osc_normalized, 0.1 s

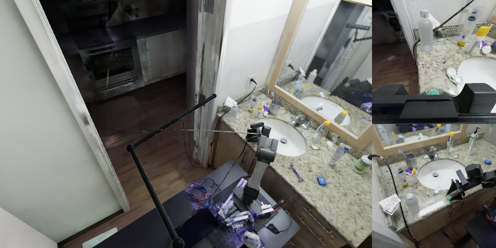R 343 327 16, 26 84 -47, 96 -29 1, 47. Camera -613 -234 1185, 39 58 -72, 83 -56 0

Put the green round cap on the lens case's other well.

[-0.007, -0.005, -0.009, -0.009, 0.011, -0.004, -0.29]
